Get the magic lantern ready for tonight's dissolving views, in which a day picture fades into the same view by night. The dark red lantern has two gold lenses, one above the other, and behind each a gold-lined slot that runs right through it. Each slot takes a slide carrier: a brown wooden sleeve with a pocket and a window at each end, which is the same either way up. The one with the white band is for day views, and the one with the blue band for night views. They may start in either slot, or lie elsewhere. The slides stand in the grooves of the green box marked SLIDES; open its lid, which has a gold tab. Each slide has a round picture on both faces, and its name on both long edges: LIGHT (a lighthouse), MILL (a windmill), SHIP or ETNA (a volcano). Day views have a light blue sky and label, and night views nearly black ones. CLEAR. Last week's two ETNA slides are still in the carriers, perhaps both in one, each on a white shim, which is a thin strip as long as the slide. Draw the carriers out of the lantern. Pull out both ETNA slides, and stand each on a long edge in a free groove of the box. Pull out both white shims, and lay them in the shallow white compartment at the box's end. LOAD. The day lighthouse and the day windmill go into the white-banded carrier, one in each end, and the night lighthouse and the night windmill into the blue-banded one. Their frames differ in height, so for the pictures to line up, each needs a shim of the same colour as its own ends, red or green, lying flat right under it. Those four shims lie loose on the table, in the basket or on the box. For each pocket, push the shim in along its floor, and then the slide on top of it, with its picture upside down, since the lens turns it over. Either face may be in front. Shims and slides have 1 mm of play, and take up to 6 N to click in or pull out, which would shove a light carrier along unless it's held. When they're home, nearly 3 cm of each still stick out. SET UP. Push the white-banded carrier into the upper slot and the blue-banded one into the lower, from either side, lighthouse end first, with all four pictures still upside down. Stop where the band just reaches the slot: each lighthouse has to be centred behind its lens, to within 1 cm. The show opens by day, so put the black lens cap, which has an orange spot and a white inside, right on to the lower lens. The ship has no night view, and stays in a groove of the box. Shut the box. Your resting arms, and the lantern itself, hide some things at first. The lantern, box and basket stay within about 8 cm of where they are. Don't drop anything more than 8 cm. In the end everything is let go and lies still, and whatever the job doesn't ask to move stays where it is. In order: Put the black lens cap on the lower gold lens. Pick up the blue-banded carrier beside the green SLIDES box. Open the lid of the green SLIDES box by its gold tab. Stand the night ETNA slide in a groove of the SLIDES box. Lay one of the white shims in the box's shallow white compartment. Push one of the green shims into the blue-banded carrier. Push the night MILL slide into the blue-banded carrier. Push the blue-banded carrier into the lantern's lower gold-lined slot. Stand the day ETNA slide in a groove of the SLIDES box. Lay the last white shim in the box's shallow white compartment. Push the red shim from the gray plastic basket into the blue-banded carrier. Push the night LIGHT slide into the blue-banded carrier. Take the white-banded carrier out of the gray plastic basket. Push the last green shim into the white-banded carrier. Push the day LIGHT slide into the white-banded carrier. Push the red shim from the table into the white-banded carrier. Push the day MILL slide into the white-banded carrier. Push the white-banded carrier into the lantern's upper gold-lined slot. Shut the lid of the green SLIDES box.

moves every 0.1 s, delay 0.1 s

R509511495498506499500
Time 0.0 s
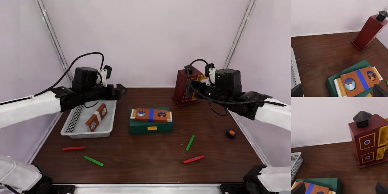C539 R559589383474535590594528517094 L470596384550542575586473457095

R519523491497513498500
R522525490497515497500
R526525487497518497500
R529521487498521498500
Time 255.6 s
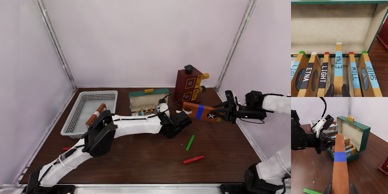C539 R580613368408522532533499594021 L521638385483539591598502517012

L500501499503499501490
L501501499506498501490
L501503498506498501490
L501504498504498501490
L501502497
L500500498
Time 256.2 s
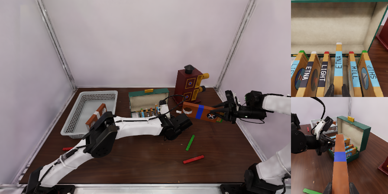C539 R580613368408522532533499594021 L521640385482535592598502519012

L500498498
L499496497
L499496497
L500495498
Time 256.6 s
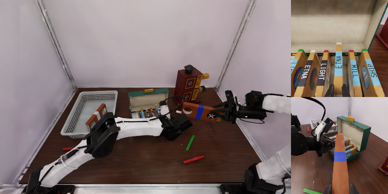C539 R580613368408522532533499594021 L522640385482535592598502519012

L500497498502500500490
L500498498
L501500498503500500490
L500502498
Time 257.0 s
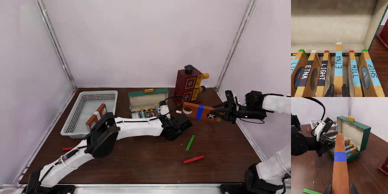C539 R580613368408522532533499594021 L521640385481535592598502519012

L500503497
L500504497
L500503497
L499503498
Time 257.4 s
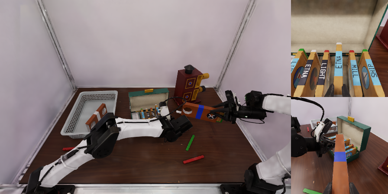C539 R580613368408522532533499594021 L522641385481533592598501520012

L499502498
L499502498
L500501498
L500500498
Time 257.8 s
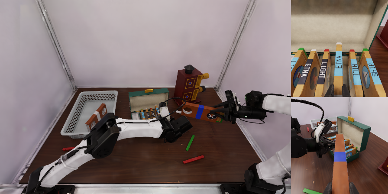C539 R580613368408522532533499594021 L521641385481533593598501520012

L500499498
L500498498
L500497498
L500496499
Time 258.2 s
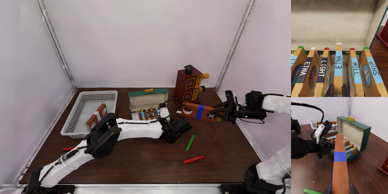C539 R580613368408522532533499594021 L521643385481533593598501520012

L500495498
L500495499
L500495499
L499495499
L499495499
L499496499
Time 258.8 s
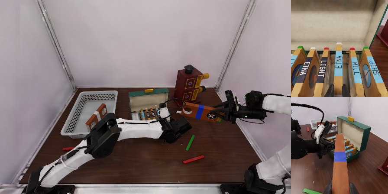C539 R580613368408522532533499594021 L521642385481533593598502519012

L499496500
L499496500
L499496500
L499496500
L500497500
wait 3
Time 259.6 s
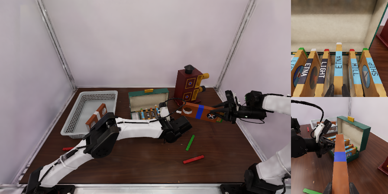C539 R580613368408522532533499594021 L521641384481533593598502519012

hold
L501501501503500500490
L502502501504500499490
L502505501505500500490
L502507501505499500490
L501508501505499500490
L501510501504499499490
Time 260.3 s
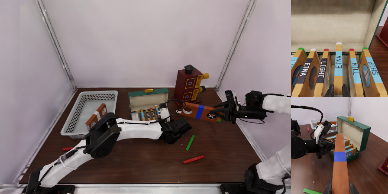C539 R580613368408522532533499594021 L521642384481531593598503519012

L501510502504499499490
L501512501
L500514500
L500515500
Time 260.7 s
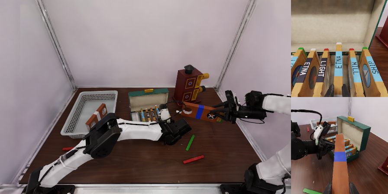C539 R580613368408522532533499594021 L521643384481528594598503519012

L500513500
L500511501
L500510501
L500510500
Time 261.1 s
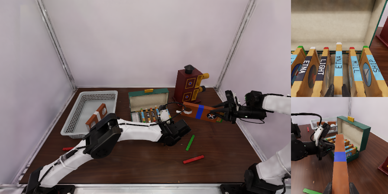C539 R580613368408522532533499594021 L521644384481528594598502519012

L501510500
L501509500
L501508501
L500509501
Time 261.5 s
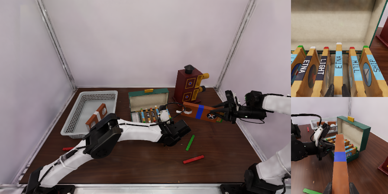C539 R580613368408522532533499594021 L521644384481528594598502519012

L501508501
L501508500
L501507500
L501506501
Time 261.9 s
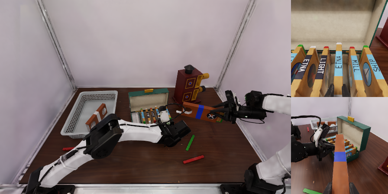C539 R580613368408522532533499594021 L521645384481527595598501519012

L500503500
hold
hold
hold
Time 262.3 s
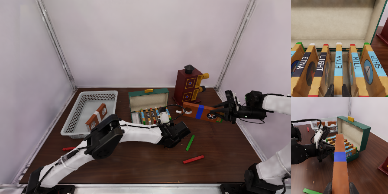C539 R580613368408522532533499594021 L521646384481527594598502519012

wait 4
L500499500499500501515
L500499500499500501515
L499498497499500501514
L500496495
L504488485500501499500
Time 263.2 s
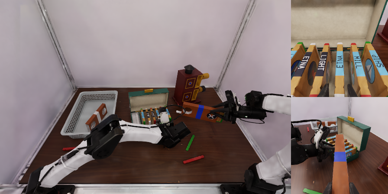C539 R580613368408522532533499594021 L521647384480527594598504519026

L507480475500503498500
L506472469501510497500
L506463463502518496500
L505456464503524494500
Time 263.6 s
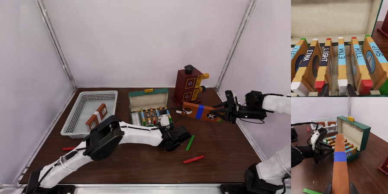C539 R580613368408522532533499594021 L518648376484528595599511513026

L512448472503527489500
L517450478504529487500
L515456479503531489500
L511461479503532491500
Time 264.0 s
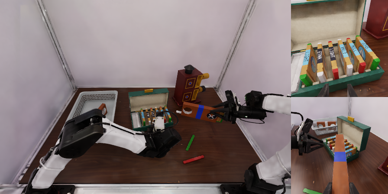C539 R580613368408522532533499594021 L516638368507528596599507491026

L510460478503533492500
R486494500498497497490 L508458480504533491500
R472488500495494494490 L506458482504532491500
R470486500495493493490 L507464485504527492500
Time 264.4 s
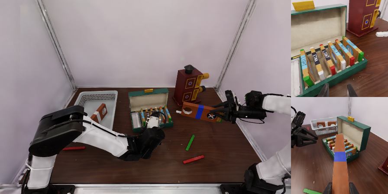C539 R578613367407524529531502595021 L515632361533528590593504464026

R466480500497492491490 L502467490504525493500
R469477502499493490490 L499468490503525493500
R470480501499493491490 L496472490503524494500
R466479498499491490490 L496469490503524493505
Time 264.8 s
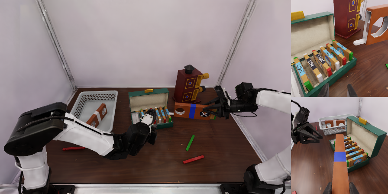C539 R566607367406530518519502598021 L511627359550528582585503447026

R466479498498491490490 L496468489504526493505
R469482498498492490490 L496472488504524494500
R468483500499492492490 L496474489504525494500
R469486501499492492490 L499474489504525494500
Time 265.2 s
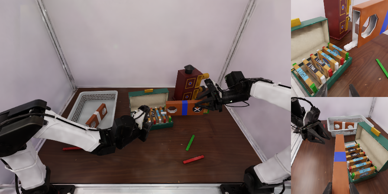C539 R555599366407535507508499600021 L507622359564527572575501434030

R467484503501491493490 L498477489504526494500
R477488504501494494490 L496479491505529495500
R489495503501498495490 L495480491505532495500
R499502502499501496490 L496483494505535494500
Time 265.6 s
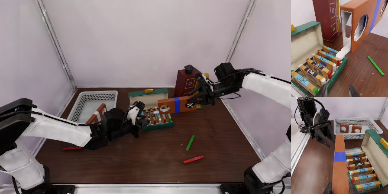C539 R547595366408538499498498600021 L504620360576526559561500421030

R501504503499502496490 L497485494505537494500
R500503503500501497490 L501492495506538494500
R500502504501501497490 L505496496506539494500
R500501504501501497490 L510501499506540495500
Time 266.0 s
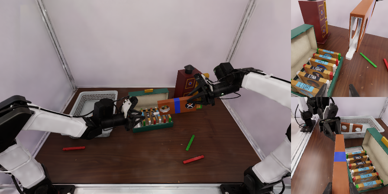C539 R547595366408540499499500600021 L499621365589525538540497408030

R499500503 L511499501506538494500
R499499502 L510493496506532494500
L513492490506525495500
L515492485505519496500
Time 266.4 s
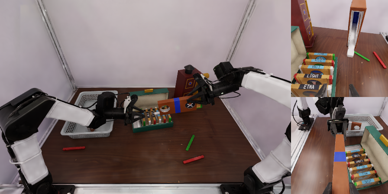C539 R547596367409542500500499600021 L501622369596522516517498401030

L517492488504515496500
L516494491503511497500
L514495492503510497500
L514495492503509497500
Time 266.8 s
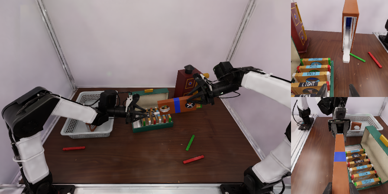C539 R547596367409542500500499600021 L504621369597520511511499401030

L515495491503509497500
L514495492503508497500
L511495492503508497500
L509495492502507497500
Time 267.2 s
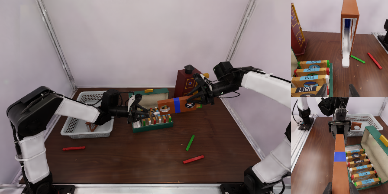C539 R547596367409542500500499600021 L507622369598520509509500400030

L507494492502507497500
L506494492502507497500
L506494492503507497500
L506494492502507497500
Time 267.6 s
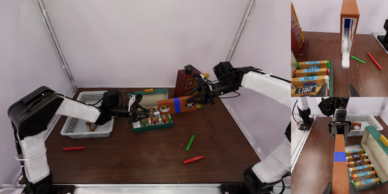C539 R547596367409542500500499600021 L507621369598520508508500400030

L506495493502506498500
L504495494502504498500
L502496496502502499500
L500498499
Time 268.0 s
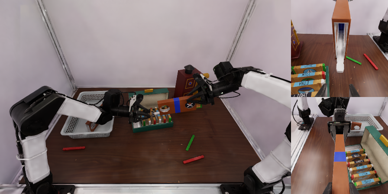C539 R547596367409542500500499600021 L508621367598518503503500400030

hold
hold
hold
hold
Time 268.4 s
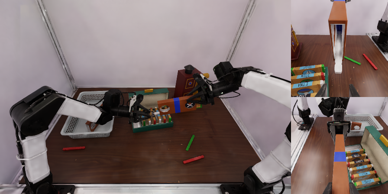C539 R547596367409542500500499600021 L509620366598518503503501400030

L506498502
L512497503500498499500
L511497503
L513500503
L512502504498498500500
L513501506498497500500
